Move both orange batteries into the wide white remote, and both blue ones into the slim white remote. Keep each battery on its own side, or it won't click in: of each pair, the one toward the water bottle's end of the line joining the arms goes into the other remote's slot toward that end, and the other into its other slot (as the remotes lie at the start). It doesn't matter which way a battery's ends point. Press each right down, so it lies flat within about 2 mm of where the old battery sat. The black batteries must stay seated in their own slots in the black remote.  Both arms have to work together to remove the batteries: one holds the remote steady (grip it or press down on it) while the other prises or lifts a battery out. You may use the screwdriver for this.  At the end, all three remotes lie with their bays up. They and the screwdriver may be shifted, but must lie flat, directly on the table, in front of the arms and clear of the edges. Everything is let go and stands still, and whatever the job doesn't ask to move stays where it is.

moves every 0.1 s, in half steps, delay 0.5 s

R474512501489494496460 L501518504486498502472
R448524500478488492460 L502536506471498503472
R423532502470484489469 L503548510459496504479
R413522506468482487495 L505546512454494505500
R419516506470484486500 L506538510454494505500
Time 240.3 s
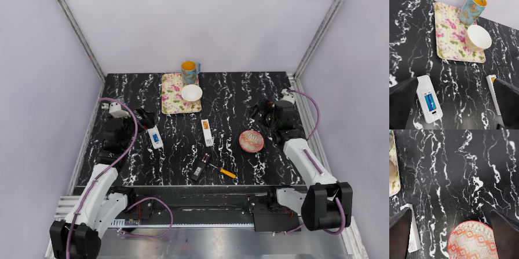C559 R571694388498548588590539481101 L445680376514520597591459495100

R424516504469486485500 L505540506454494505500
R425522501467488483500 L502536506457494505500
R423526499466488484500 L501540504455492506500
R424526496466488484500 L503544503453492506500
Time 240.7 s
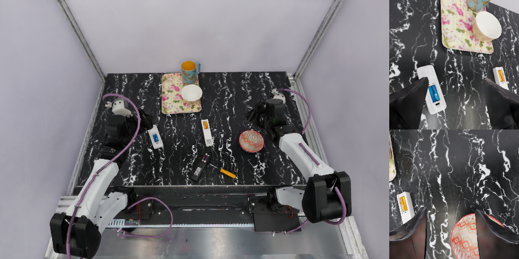C559 R563700387493559581593534484060 L445687377513535593592460502072

R425526495466488484500 L504542505453494506500
R424526494465488483500 L504542505453494506500
R423526492465486483500 L503542503453494506500
R424528491465486483500 L503544500453492506500
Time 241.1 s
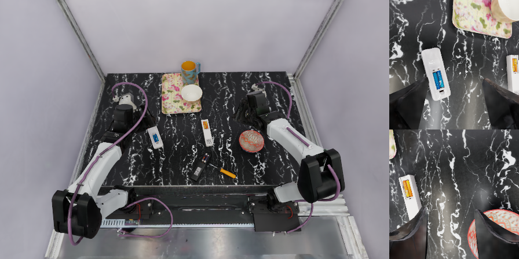C559 R550704389489572569596525490059 L446695379510557582593465513072

R424530488462486483500 L503544500453492506500
R429528484462486483500 L503542497454494508500
R435526482464486486500 L502536496457494508500
R452520475470488489500 L501524492465496506500
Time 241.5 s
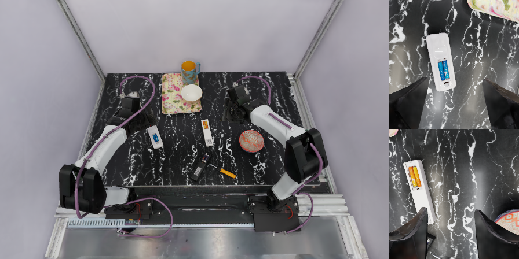C559 R536709389488583554599516496059 L447704380506576565593472523072

R465518472470490489500 L501520492468496506500
R472516474473490489500 L501518492471496506500
R473514481474490491500 L500516494471496506500
R478514477477488491500 L500514494475496505500
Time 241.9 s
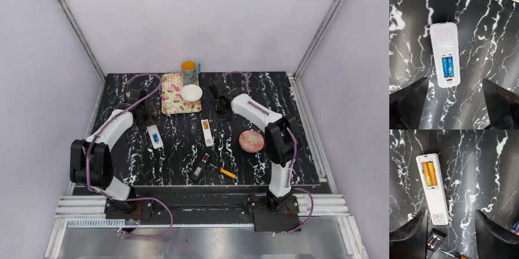C559 R524715391491592539600508503059 L447712382503589545593481532072

R485512476479488491500 L499510490477496504500
R491508477481488493500 L499508490480496504500
R490508479484490493500 L501506492480498504500
R492510481484490493500 L499510493480498504500
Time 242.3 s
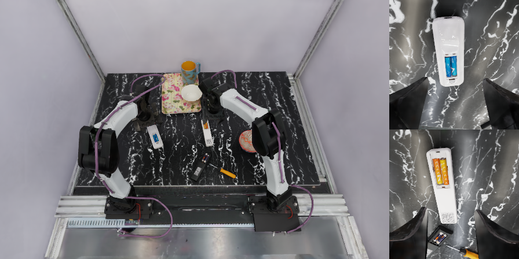C559 R518718391494596527600504506059 L448717382500595530593489535072

R492510481484490493500 L499510493480498504500
R493506480485490494500 L499504493484498503500
R494500481489492496500 L501496492488498502500
R494496481492494496500 L501490492493498501500
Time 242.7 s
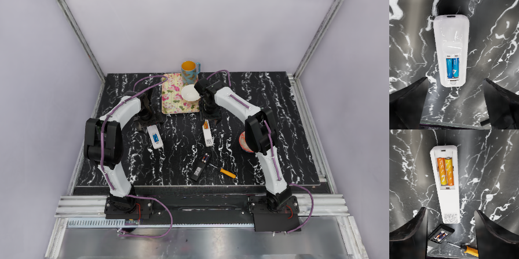C559 R516721390496598519600502509059 L448721382498598520593494537072

R494492484494494500500 L500488494
R494492487496496498500 L500488497
R494494487496496498500 L500488497
R494494490 L500490497
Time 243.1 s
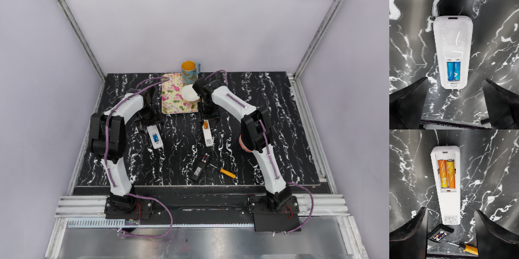C559 R515724390498599514599500512059 L448724382497599513592498538072

R495498491 L500496494
R499500496 L500500494
R503502497
hold
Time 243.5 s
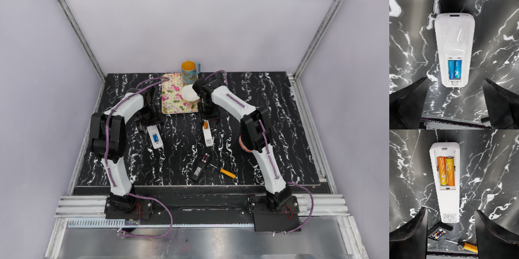C559 R515724389498599512599500513059 L448723382497599511592499538072

hold
hold
hold
R500522503 L501522504
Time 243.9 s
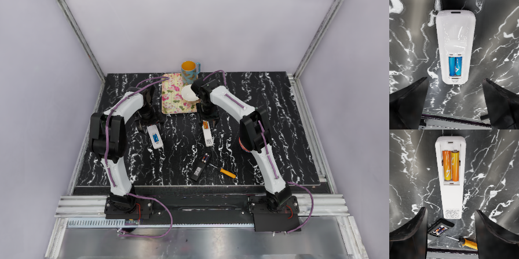C559 R514723388499599511599500514059 L448722381496599510592500539072

R497538503 L501540504
R497548503501498502500 L501550504
R496554501 L501556502
R494550502 L502552499
R494540505 L501540502
R495536504 L501534502
R496532501 L500530500
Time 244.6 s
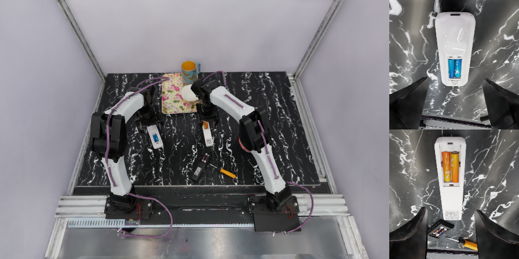C559 R514725388499599510599500514059 L448724382496599510592500539072

R497534500 L500532497
R497532500 L500532494
R497532500 L499532493
R499532498 L499532493
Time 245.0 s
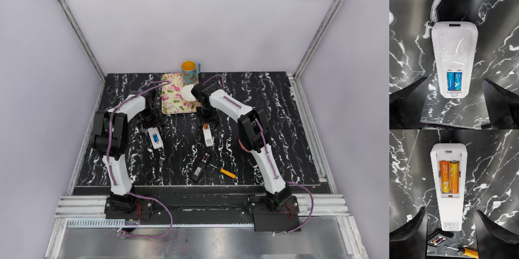C559 R514730388499599510599500515059 L448730382496600509592500539072

R497528497 L499528493
R499524496 L500522494
R497518497 L500518494
R499516496 L499514493
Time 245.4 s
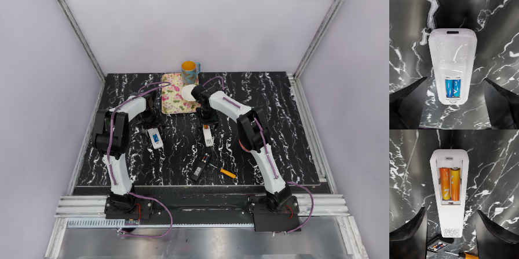C559 R514733388498599511599500515059 L448732383496599510592499539072

R499514496 L499514493
R499514496 L499514490
R499512496 L499512493
R500508497 L499506496
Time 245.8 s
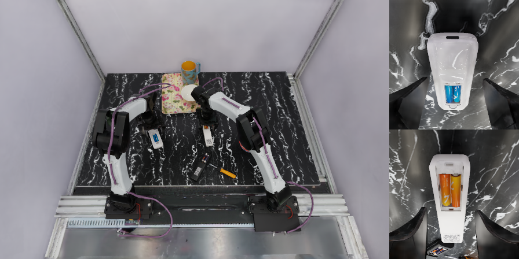C559 R514735388498599511599500515059 L448734383496599510592499539072

R499504498
hold
hold
hold
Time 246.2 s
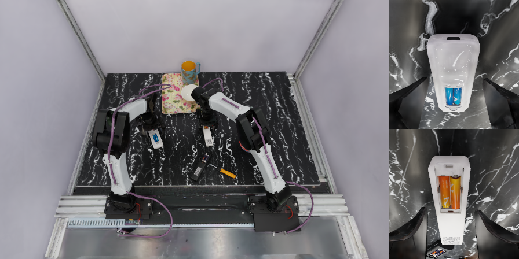C559 R514736388498599511599500515059 L448735382496599510592500539072

hold
R500500500500500500468 L502500499500502500469
R500500500500500500468 L502500499500502500469
R500500500500500500477 L500498500500502500478
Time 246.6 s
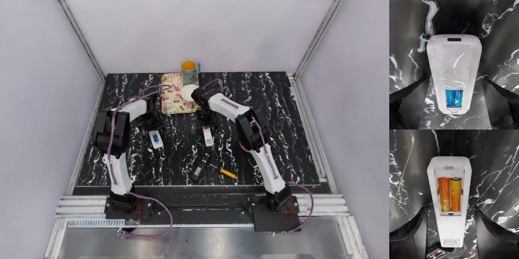C559 R514737388498599511599500515059 L448736382496599510592499539072

R500500500500500500492 L500498500500502500493
R500500500500500500492 L500498500500502500493
R500500500500500500492 L500498500500502500493
R515500496500504500490 L502498499500510500490
R529500494500506500490 L503498500500520500490
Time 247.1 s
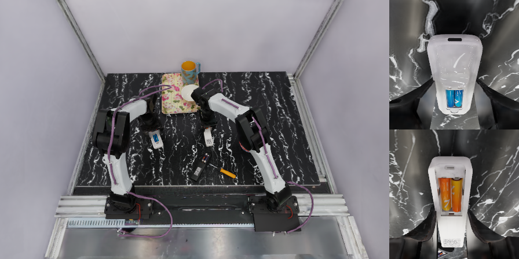C559 R514737388498599511599500515035 L448736382496599510592499539048

R557500483500514500490 L503498500500528500490
R579502475499520498490 L503498500501530502490
R580502474497520497490 L501498502501526502490
R573502475497522497490 L501498502501524502490
R560502475499522498490 L501498502500520500490
R552502472499520496490 L503498503500518500490
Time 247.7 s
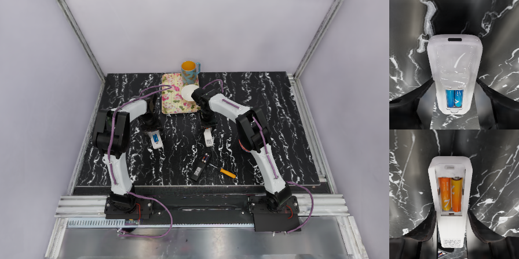C559 R514737387497599512599501515035 L448736382497599510594500535048

R549502471499518496490 L503498503500516500490
R543502477498518494490 L503498503500514500490
R539502481498516494490 L503498503500512500490
R534502482498514494490 L503498503500512500490
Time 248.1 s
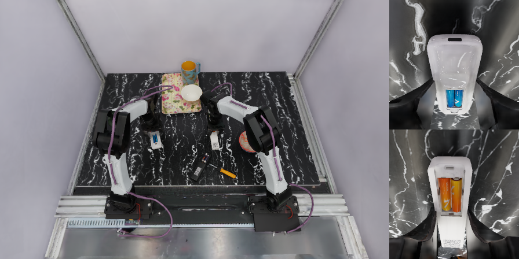C559 R523737383497599511600502509035 L448736381497599510597500524048

R534502479498514494490 L503498503500512500490
R536502477498514494490 L504496505500514500490
R536502475496514493490 L504496505500516500490
R535502476496514493490 L504496505500516500490
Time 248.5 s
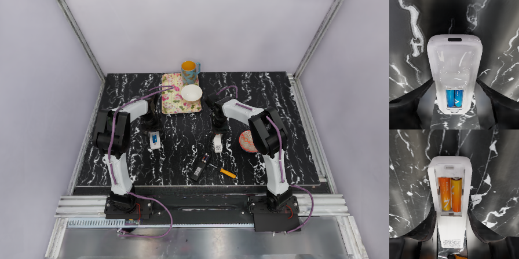C559 R527737379497599512600503504035 L448736381498599510598500518048

R531502481496512493490 L504496505502512499490
R530502485496510493490 L502496506502508499490
R528502490496510493490 L502496506
R528502490496510493490 L502496506
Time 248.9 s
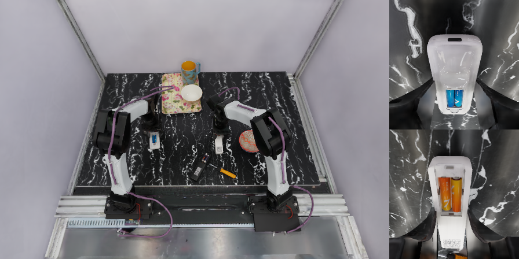C559 R528737377497599513600503502035 L448736381498599510599500513048

R528502490496508493490 L502496506
R528502490496508493490 L502496506
R528502490496508493490 L502496506
R528502490496510493490 L502498506
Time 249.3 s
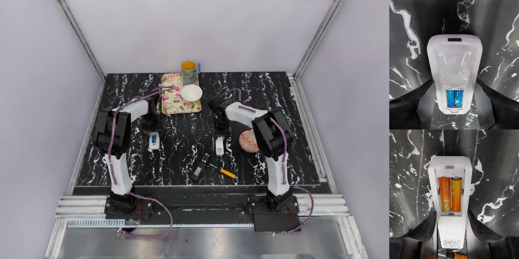C559 R529737376497599513600503500035 L448736381499599510600501508048

R528502490496508493490 L502498506
R528502490496508493490 L502498506
R528502490496508493490 L502498506
R528502490496510493490 L502498506
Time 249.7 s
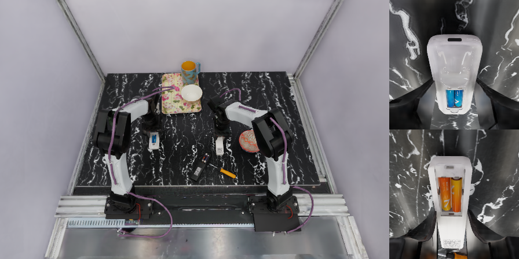C559 R529737376497599513600503500035 L448736381499599510600500507048

R528502490496508493490 L501498504
R528500490496508493490
R528502490496508493490
R528500490496508493490
R528502490496508493490
R528502490496508493490
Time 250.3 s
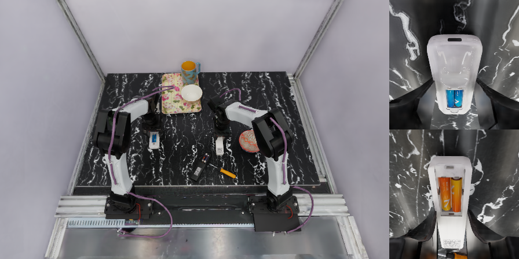C559 R529737376497599513600503500035 L448736382500599511600500507048

R528502490496508493490
R528502490496508493490
R528498490496508493490 L500500500500500500524
R528494490496508493490 L500500500500500500524
R528494490496508493490 L500478500500500500521
R528494490496508493490 L500458497
R528496490496508493524 L499434496
R528498490496508493524 L498416488
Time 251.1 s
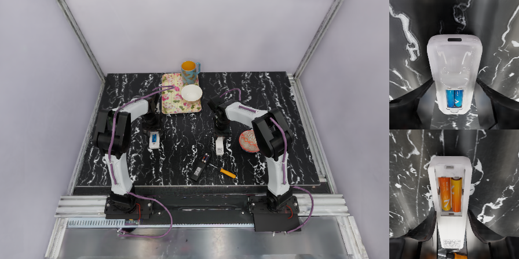C559 R529737376497599513600503500035 L448736382500599511600500507049

R525480492496508493520 L498414486510504499500
R514462498499506496500 L499416483520508496500
R508436501 L519432476527514495460
R501410510506504500500 L535454467530516495460
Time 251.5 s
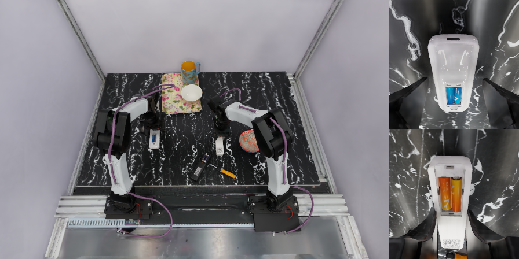C559 R529737376497599513600503500036 L448734383500599512600500506071

R494412521510490502500 L561478467532518494460
R492426528511476504500 L576488472535518494467
R495452522510474502500 L559490487529510494471
R499468517507464499500 L562486492533506493488
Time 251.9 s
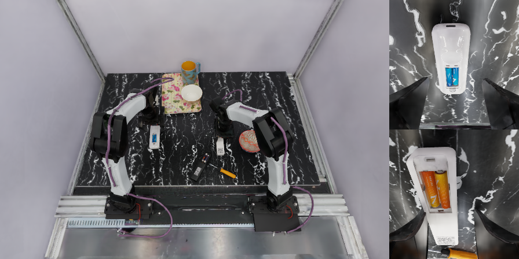C559 R533737373501600507600499497057 L449723384501598518600498505066

R496472517507458499500 L561486495536504493500
R492472522508462501500 L549490493530502495500
R491472526508460501500 L560486491533504493500
R491476526507456502500 L560484496535502492500
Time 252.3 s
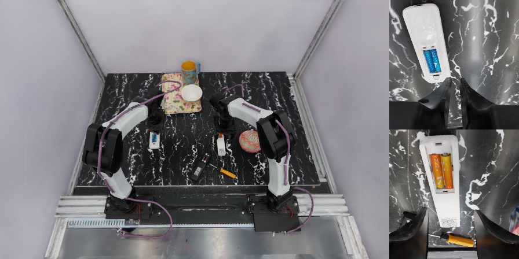C559 R533729373501600507600499501057 L459719377507596529600495492006

R491478523506462500500 L546488495532498494500
R488484520506458500500 L557484493533502493500
R487486519503456500500 L561480498538500492500
R486490517503460500500 L547484500533498493500
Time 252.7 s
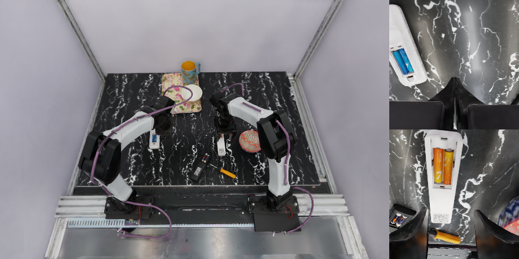C559 R534728373502600507599497516057 L470718373513591539598493484000

R483490517503456500500 L556482495535500492500
R482492515503454500500 L558480498538500489500
R482492515503460500500 L548480501533498490500
R480492517501456502500 L557478496535500489500
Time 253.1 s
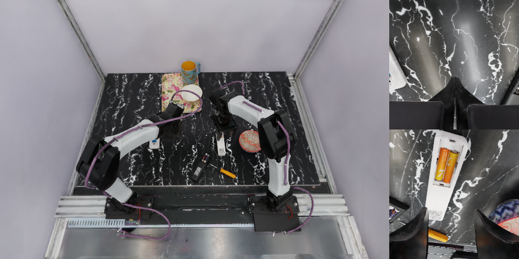C559 R535726374501600508595497532057 L480718370518586548597492478000

R480490517501454502500 L558474501537498487500
R482490515501458502500 L547478502533496490500
R480492514501456502500 L557480496533500490500
R480492514501452502500 L560484499535500489500
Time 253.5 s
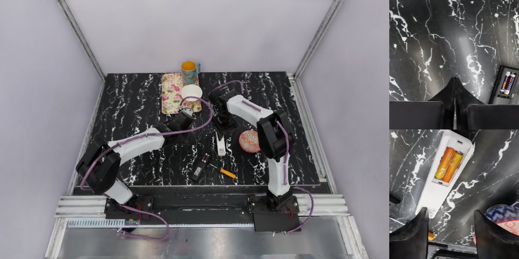C559 R535725375501600508588495548057 L490717366523579557595493471000

R479492515501460502500 L545490501532498491500
R479492515501456502500 L551496496532500491500
R479492515501454502500 L556492498535498492500
R479494515503460503500 L547490502530498493500
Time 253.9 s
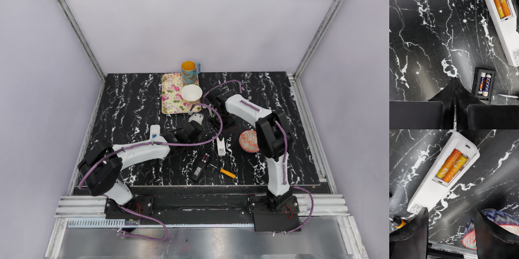C559 R536725376501600507578495562057 L501715363530570565593493464000

R479494515501456502500 L552492500535500492500
R477494517501450502500 L555490506536502490500
R477496517501444502500 L560496509542504488500
R479496515501444502500 L559506508541506489500
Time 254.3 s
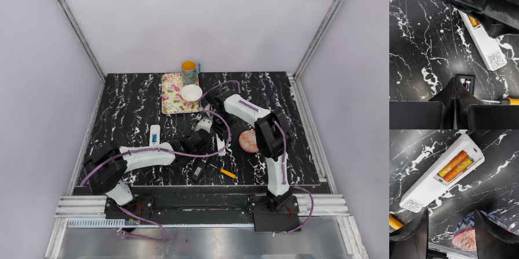C559 R536725376502600506566494575057 L511714360536561571591494459000

R479496515501454502500 L536502514536502490500
R480496514500458503500 L524498522532500488500
R479498512500462503500 L518492524531498487500
R479498512500466503500 L515496524528498487500
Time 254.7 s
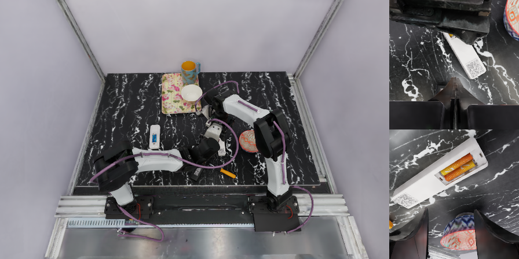C559 R536725377502600506551494586057 L521714358542550576589496454000

R478498511501468504500 L510502518523500491500
R478498511501474504500 L502498514519498492500
R477500509501474504500 L499494514518498493500
R478504508500472503500 L496496514516498491500
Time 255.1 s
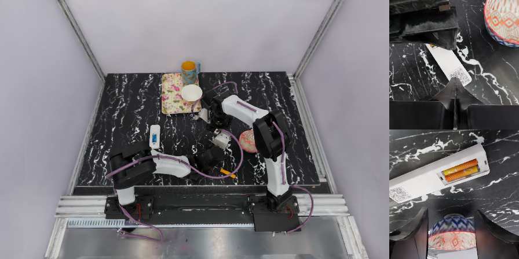C559 R536725378502600505533494594057 L529718358547539579586501448000

R478506508500470503500 L493506514516498494500
R478508508500468503500 L490512513515498496500
R480508507500474503500 L489506512512498495500
R481508506500480503500 L488496510509496495500
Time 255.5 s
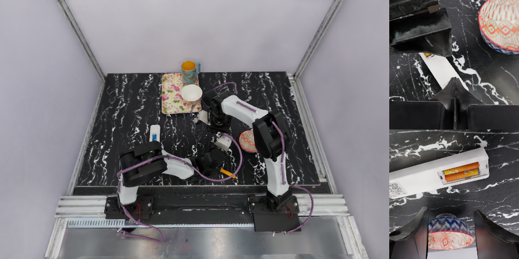C559 R536725378502600505522494597057 L533720359550531581584503447000

R481508506500488503500 L486490509506496495500
R481508503500490503500 L486492509506496495500
R481508503500492503500 L484494509506496498500
R481508503501492504500 L484494509506496498500
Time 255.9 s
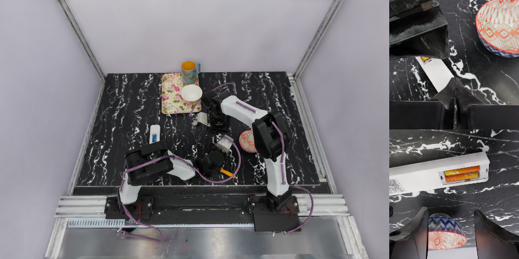C559 R535725379502600505511495599057 L534722360552527581584505445000

R483508504501494504500 L485498507504496499500
R487504506 L490496506
R491502505 L494496505
R494500502 L495498504
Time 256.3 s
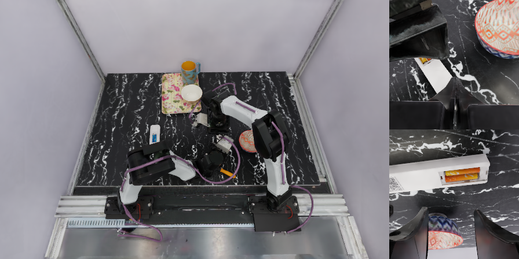C559 R535725379502600505507495600057 L534721361552525582583505445000

R496498501 L497500503
hold
hold
hold
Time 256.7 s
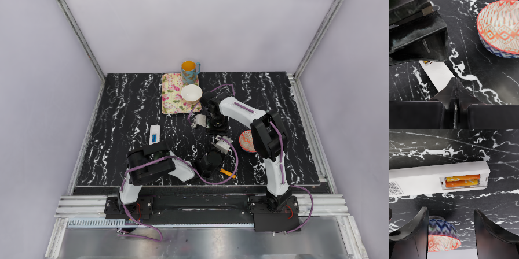C559 R534726379502600505504495600057 L533721361552523582584505445000

hold
R486510499500492500500 L493518511500498503500
R473524496500482500500 L490534522502498506500
R475524498500482500500 L490534519
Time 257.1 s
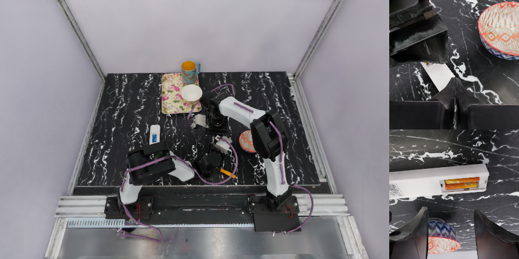C559 R533726379500600505504495600057 L533721361552522583584505446000

R483526499500486500500 L493534514
R497524500500494500500 L503524503
R504522502 L508516501
R506524498 L506520500
R506522498 L504518499
R507522496 L504514499499504498500
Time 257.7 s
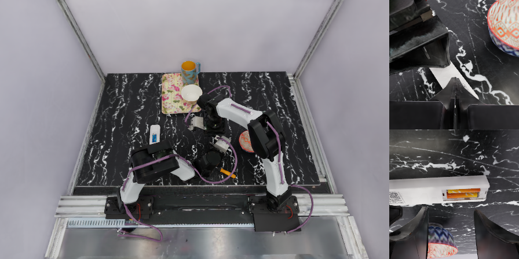C559 R530728379500600505497495600057 L531725363549523584585508448000

R508524494 L500518497497504503500
R508524494495500497500 L498524494495504507500
R508522494495500497500 L496528495496504508500
R506522495495500497500 L495534494495504510500
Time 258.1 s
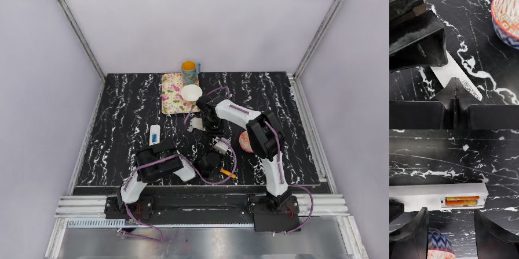C559 R529730379499600506496494600057 L531728364549523584585508448000

R506520495 L494540492495504512500
R505524493493500498500 L489546491492504515500
R505526493493500498500 L489548491492504515500
R505524493493500498500 L489548491490504516500
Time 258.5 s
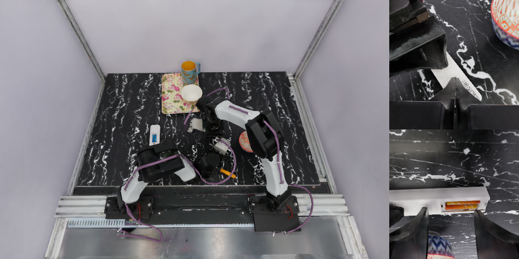C559 R529732379499600506496494600057 L531729364550522584585508448000

R505524493493500498500 L489546491490504516500
R505524493493500498500 L489546491490504516500
R505524493493500498500 L489548491490504516500
R505524493493500498500 L489546491490504516500
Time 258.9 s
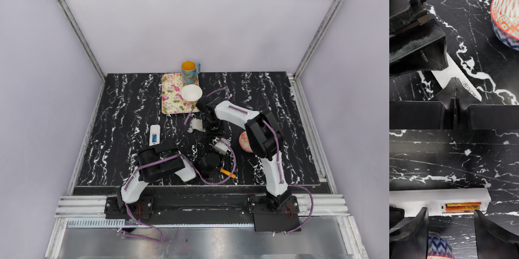C559 R529732379499600506496494600057 L532729364550522584585508448000

R505524493493500498500 L488546492493504516500
R505524493493500498500 L488546492493502516500
R505524493493500498500 L488544492493502516500
R505524493493500498500 L488544492491502518500
R505524493493500498500 L487544490491502518500
R505524493493500498500 L488544492491502518500
R504526499493506498507 L488542492493502516500
R503526503492514496507 L488542492493502516500
R504526502489514496506 L488542492493504516500
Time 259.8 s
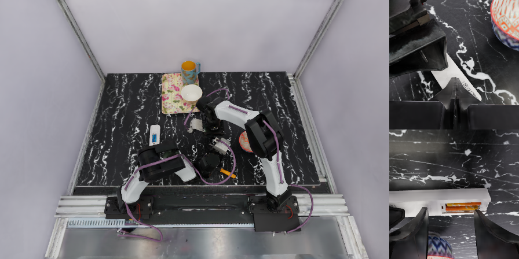C559 R529732379499600506496494600057 L532729364550521584585507448000

R503528497487512498500 L488544492491502518500
R505528496484510500500 L488544492491502518500
R502530496480508501500 L488544492491502518500
R504528489474508501500 L488542492493502516500
R502526480470506502500 L488542492493502516500
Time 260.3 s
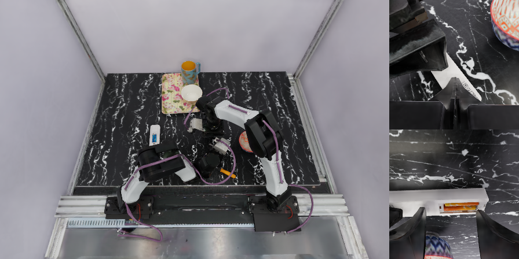C559 R529732380500600505496495600063 L532729364550521584585507448000

R505528475474496501500 L488542492493504516500
R509530474477486501500 L488544492491502518500
R512534471479478502500 L488544492491502518500
R506534474480496501500 L487544490491502518500
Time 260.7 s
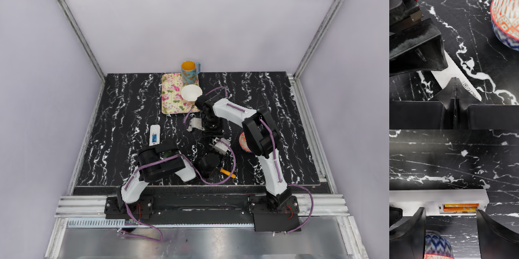C559 R529733380502600501498499600064 L532729364550521584585507448000

R502534475483516501500 L488542492493502516500
R502534475483514501500 L488542492493504516500
R505534475483506501500 L488542492493504516500
R506532474483502501500 L488544492491502518500
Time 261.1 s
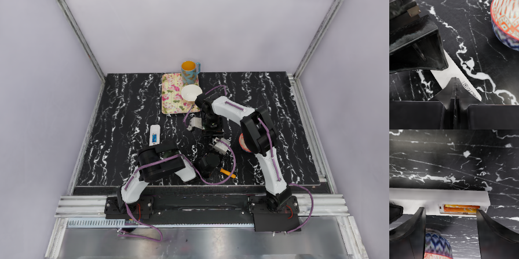C559 R529733380502600495496505600064 L532729364550521584585507448000

R506532474483502501500 L487544490491502518500
R508532475483502501500 L488544492491502518500
R508532475483502501500 L488542492493504516500
R506532474483502501500 L488542492493504516500
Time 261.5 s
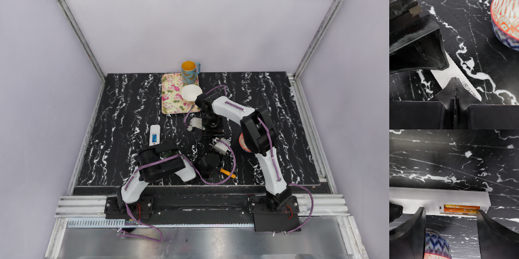C559 R529733380502600495495505600064 L532729364550521584585507448000

R506532474483502501500 L488542492493502516500
R506532474483502501500 L487544490491502518500
R508532475483504501500 L487544490491502518500
R504546468483502501500 L488544492491502518500
R502556462483502501500 L488544492493502516500
R500558460482502500500 L488542492493504516500
R503560461482502500500 L488542492493504516500
R502562462480502501500 L488544492491502518500
R502562462480502501491 L487544490491502518500
R502562462479502500491 L488544492491502518500
R502562459482502500492 L488542492493504516500
R502562456482502500495 L488542492493502516500
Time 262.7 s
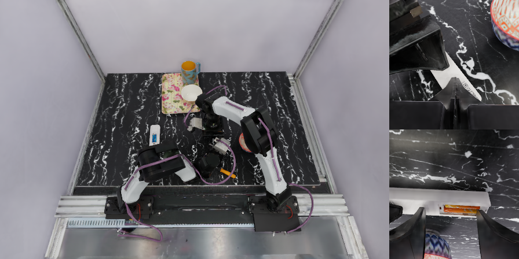C559 R529733380502600496495505600064 L532729364550521584585507448000

R502558456486502499500 L488542492493502516500
R504554458493502498500 L487544490491502518500
R503550461499502498500 L487544490491502518500
R503546463506502498506 L488544492491502518500
